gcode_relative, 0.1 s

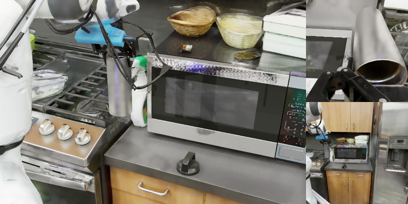R 509 420 316, 27 16 -95, -54 84 -1, 75. Camera -93 -521 780, 54 69 -47, 79 -62 0

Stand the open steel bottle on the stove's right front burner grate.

G91 G1 X-1.7 Y7.9 Z-0.1 A0.1 B-0.1 C0.2 S35.0
